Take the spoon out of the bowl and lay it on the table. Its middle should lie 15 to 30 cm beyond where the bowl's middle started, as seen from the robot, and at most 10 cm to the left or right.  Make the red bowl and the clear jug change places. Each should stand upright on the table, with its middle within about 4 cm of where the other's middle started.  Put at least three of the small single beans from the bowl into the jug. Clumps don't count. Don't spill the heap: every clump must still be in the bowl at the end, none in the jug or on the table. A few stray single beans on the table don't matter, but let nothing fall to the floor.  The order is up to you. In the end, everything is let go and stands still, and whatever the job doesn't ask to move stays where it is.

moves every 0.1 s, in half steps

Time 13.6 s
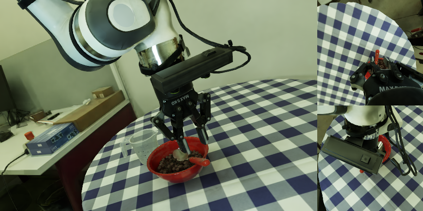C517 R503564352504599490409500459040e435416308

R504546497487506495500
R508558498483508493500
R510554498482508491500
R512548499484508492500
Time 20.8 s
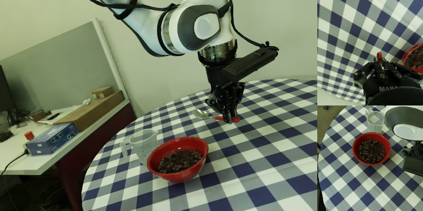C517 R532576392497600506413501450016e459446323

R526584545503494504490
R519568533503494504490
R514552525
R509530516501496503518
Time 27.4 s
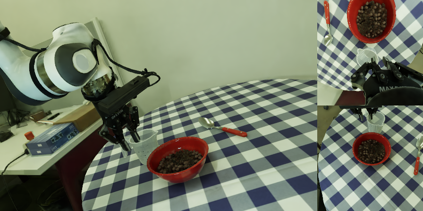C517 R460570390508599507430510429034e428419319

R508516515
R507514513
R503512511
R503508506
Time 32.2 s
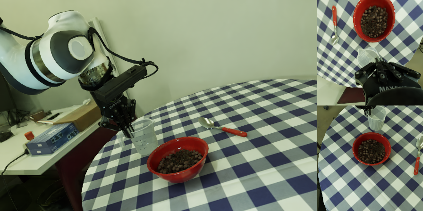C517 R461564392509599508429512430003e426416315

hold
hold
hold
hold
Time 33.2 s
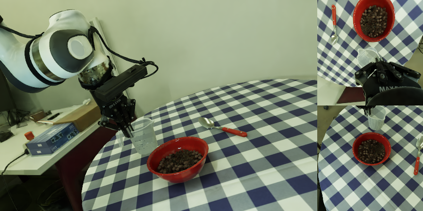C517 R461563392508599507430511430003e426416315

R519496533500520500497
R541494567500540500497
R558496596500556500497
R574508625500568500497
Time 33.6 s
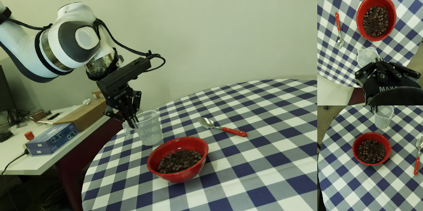C517 R467559399508599507418511443003e427417317

R583520642500574500497
R582532641498572499497
R579540632498568499497
R566550607497554496497
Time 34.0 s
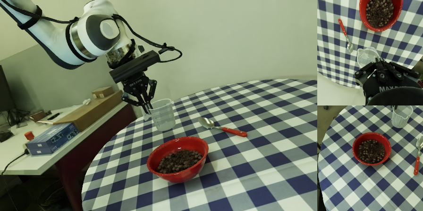C517 R477559417509600504404509473003e430426328

R552556586497542496497
R536566560497530496497
R526570541497522496497
R516566525497514496497
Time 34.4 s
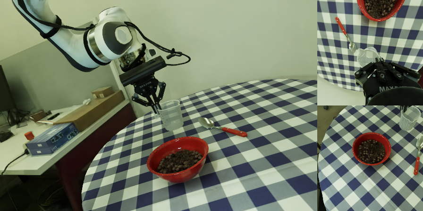C517 R482566425509600502401509486003e432435335

R512560515497510496497
R508542511498506495529
R507530508500506496529
R507520508500506496526
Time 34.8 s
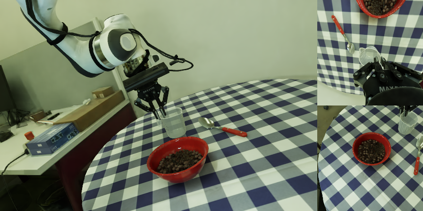C517 R482570426508600501401508487019e433438337

R505516507500506496517
R506518506500506496508
R505520503498506495500
R504518502500504496500
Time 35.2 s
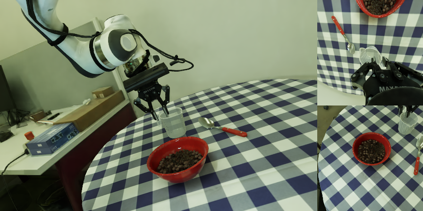C517 R483571426509600501401509489032e433439338

R503514504
R503508506
R504502505
R504498502
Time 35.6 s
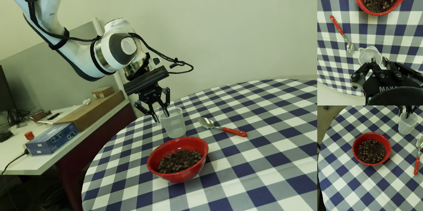C517 R483572427510599501401510490032e433440339

R503496499
hold
hold
hold
hold
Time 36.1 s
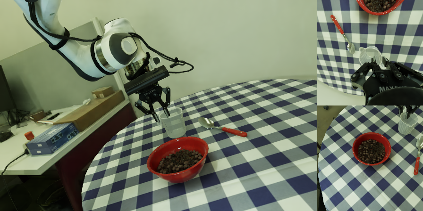C517 R483572427510599502401511490032e433440339

hold
hold
hold
hold
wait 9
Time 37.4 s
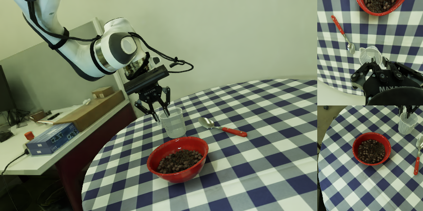C517 R483572427511599501401511490032e433440339

hold
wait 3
R497480501
R495458502
R490426493497506496500
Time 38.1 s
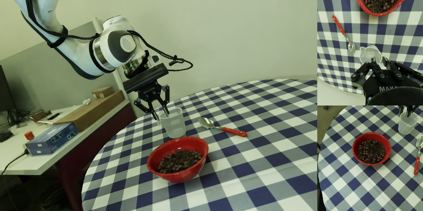C517 R483569428511599502401511490032e432438338

R486400484496512495500
R480416456490534488500
R476440433485554481500
R474472412481572472500
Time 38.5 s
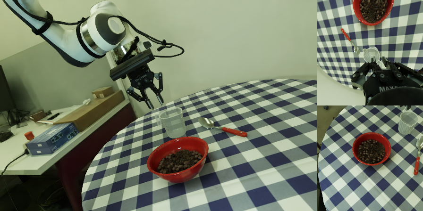C517 R482558423517598497402517507032e427431334

R473492406480580469500
R475506405481584467500
R481512408482584466500
R484516410482584466500
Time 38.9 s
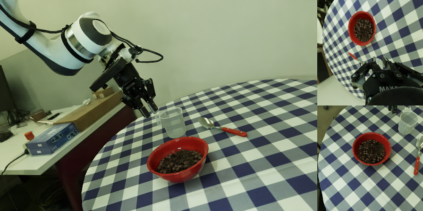C517 R477559409526594479417533544032e417429335

R489522415481584463500
R495530425484574467500
R500538436485566469500
R510546451487546477500
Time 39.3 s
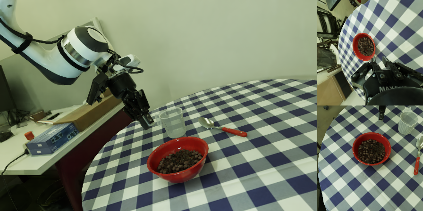C517 R475564396529588461443548567032e413431338

R518550462491530484500
R518544478494518490500
R517536489497510494500
R511522501499506497500
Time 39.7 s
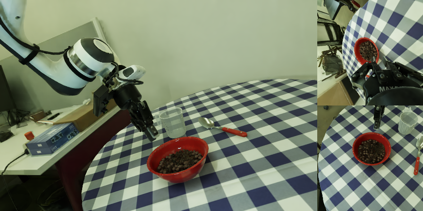C517 R477570390529585456452553570032e412434341

R508512511
R505506516
R504504518
R504504518
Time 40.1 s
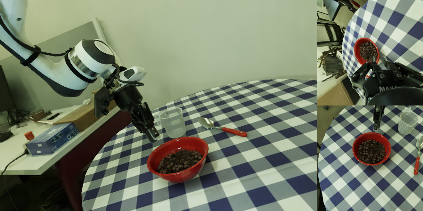C517 R477571389529585455453553571032e412435342

R505504516
R504504514
R502504510
R499502506
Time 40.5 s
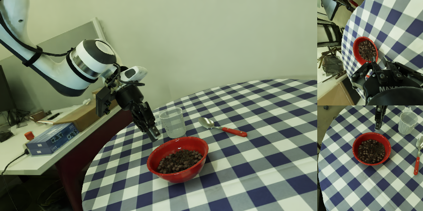C517 R478571391529585456455553572032e412436342

R499500502
hold
R502496496
R502496496
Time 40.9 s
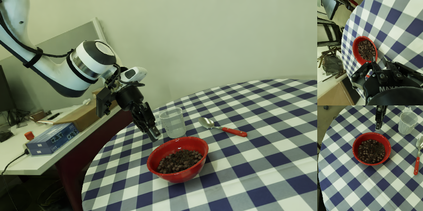C517 R478571392529585456454553571032e412437343

R499498497
R497498496
R496498498
R497498496
R497498496
R496498498
R496498498
R496498498
R496498498
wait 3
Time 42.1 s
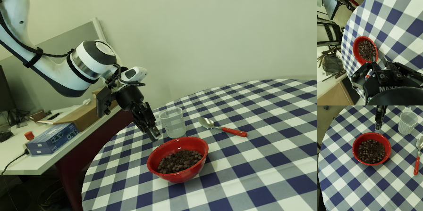C517 R478571391529585455454553571032e412437343

R502510492
R507522483
R511536474
R516548470
R518550475
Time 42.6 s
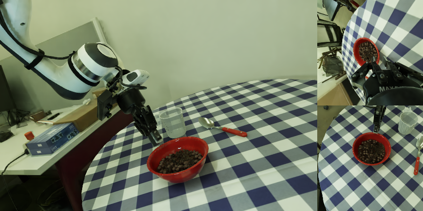C517 R478573388528584454454554571032e412437343

R517548482
R512536490
R508526498
R508518502
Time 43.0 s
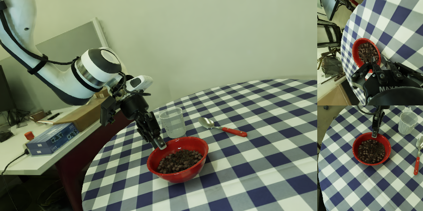C517 R479577386528584454454554571032e413439344

R507516504
R507514504
R506514501
R505510498
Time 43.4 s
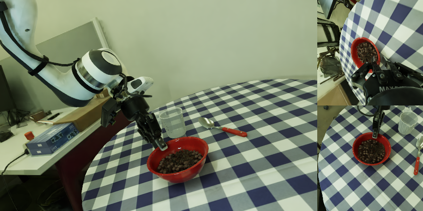C517 R480579386528585455454553571032e413439344

R504506500
hold
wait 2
R502496501
R502496501
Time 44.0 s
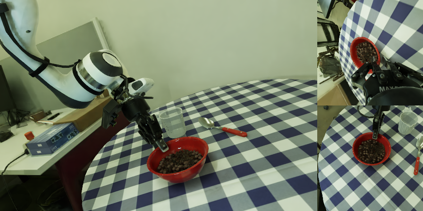C517 R480580386528585456453553571032e414440345

hold
hold
hold
R500498500501500498468
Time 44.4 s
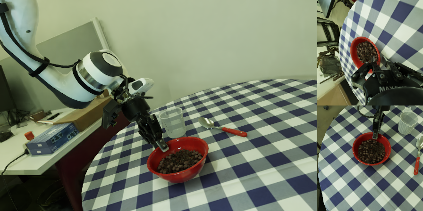C517 R480580386529585456453553571032e414440345

R500498500501500498468
R500498500500500500471
R498498499500500500481
R498498499500500500491
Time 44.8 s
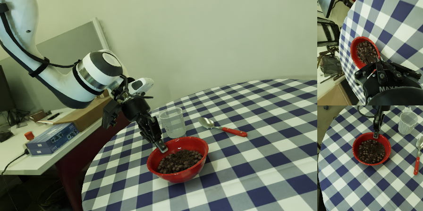C517 R481580386529585456454553571006e414440345

R498498499500500500494
R498498499500500500494
R498498499500500500494
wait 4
R498484499498500499494
R498470499496500498494
R498456499493500496494
R497444496491500495494
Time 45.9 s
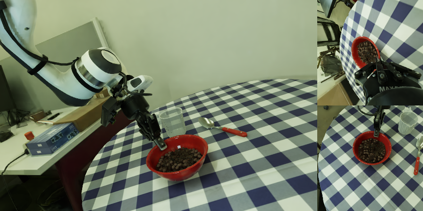C517 R481578387529585456454553571006e414439344

R498448495491500495495
R501452494491502495495
R505466491491502495495
R506476489493502496495
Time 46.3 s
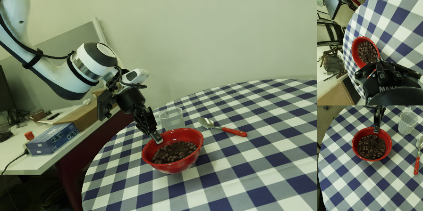C517 R480572387530584454454555570006e412436342

R507484490493500496495
R507486490493500496495
R506488492493500496495
R505488491493500496495
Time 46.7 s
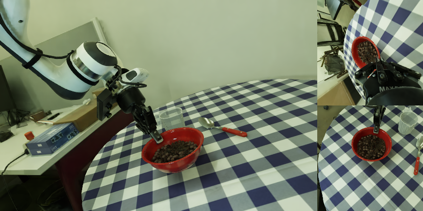C517 R480572387531583454454555570005e412436342

R505490496
R503492499
R504496502
R504498502
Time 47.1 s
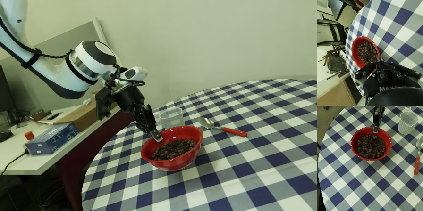C517 R480570386532582452455558568005e411436342

R504500502
hold
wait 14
R485500515502496501495
R470498527502492501495
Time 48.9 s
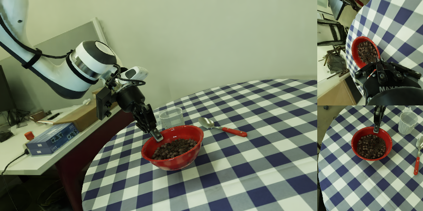C517 R480570387532582452455558568005e411436342

R440494554502484501495
R416490573500476500495
R399488589500472500495
R390486593498470499495
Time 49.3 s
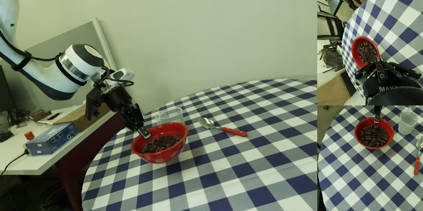C517 R471570396536582456448557564005e408436343

R400488587498472499495
R414490577499474497495
R441506555499482497495
R462520537498486499495
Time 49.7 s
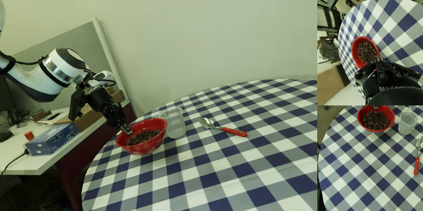C517 R455568409542583462439556556005e401438344

R483538518498492499495
R495552509
R500552504
R501550507
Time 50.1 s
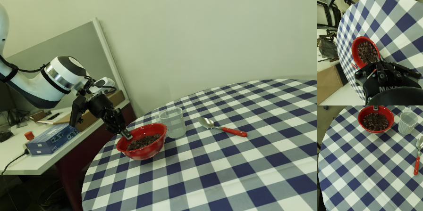C517 R454574410543581461438558553005e400442347

R500542509
R497534510
R497524510
R495516509
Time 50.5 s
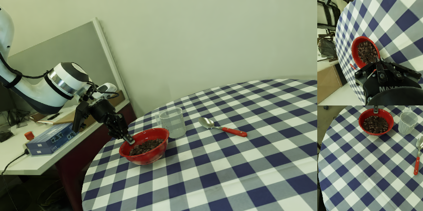C517 R454578410544581461438559552005e400445348

R495510509504500502527
R496508507504500502527
R496508507504500502525
R496510503504502502515
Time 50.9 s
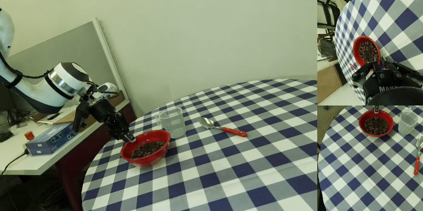C517 R454578411544581462438558553029e400445348

R497510501504502502506
R497508501
R496506498
R496504498
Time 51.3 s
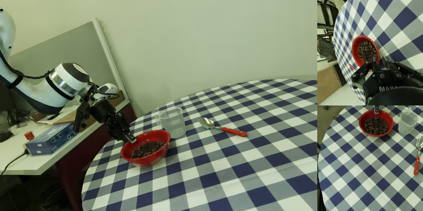C517 R454579411543582462438557554031e401445349

R497502496
hold
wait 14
R490480506
R484464514
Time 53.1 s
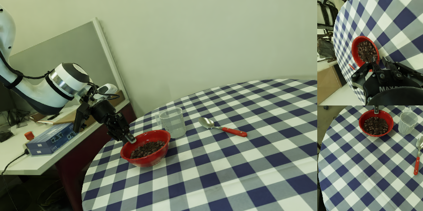C517 R453578411543582463438557554031e401445348

R475438521501498503500
R469418524502496505500
R491430509507490517500
R515450490514484530500
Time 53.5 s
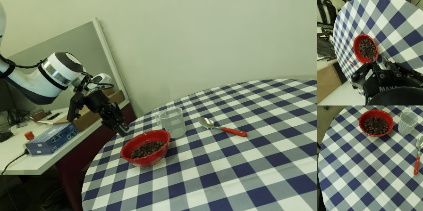C517 R451570416542584467437554556031e400440346

R538474470518480539500
R556490459523478546500
R557494456525476547500
R553492460527474548500
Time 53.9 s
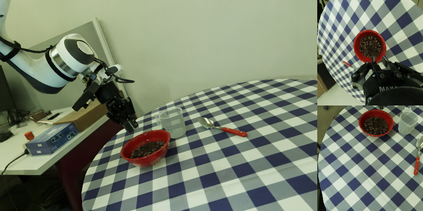C517 R460568412525595482422531555031e412430337

R541490465525474543500
R533490472522476539500
R525490479520478531500
R518494487515480526500
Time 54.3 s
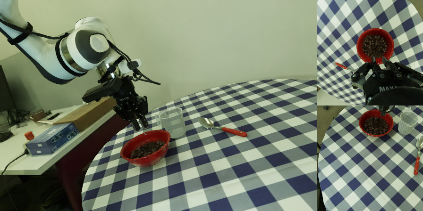C517 R467567407509599494415511551031e423426330

R511496492512484520500
R506498497509486514500
R499498502504488509500
R496500503503490506500
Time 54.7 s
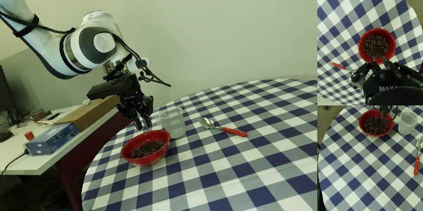C517 R469566406502600499412502547031e427424327

R493500505503492504500
R495500504501494503500
R498500504501494503500
hold
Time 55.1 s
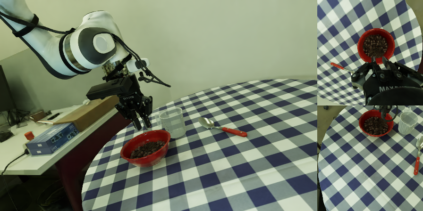C517 R468566406501600500411501545031e428424327

hold
hold
hold
hold
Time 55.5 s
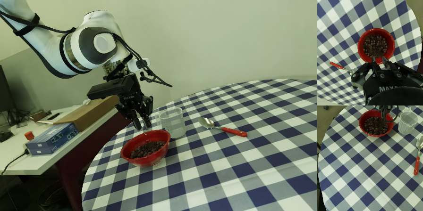C517 R469566406500600500410500544031e428424327

hold
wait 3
R491504486500504500494
R484510471500508500494
R473518449500512500490
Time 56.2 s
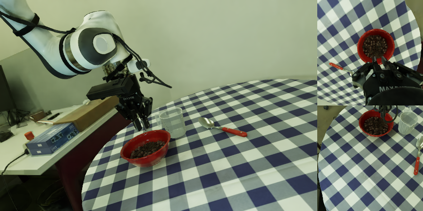C517 R468567405499600500411499545025e428424326

R466520437500514500494
R466522437501516498492
R469520443501514498500
R476520460501512498500
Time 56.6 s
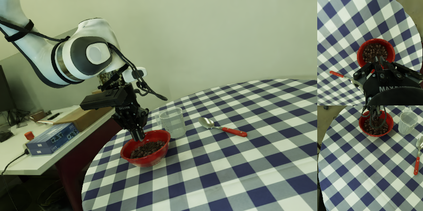C517 R464571398499600500412499548016e427423325

R483522473501510498500
R488526485502508496500
R493530492502506496500
R493538496502506496500
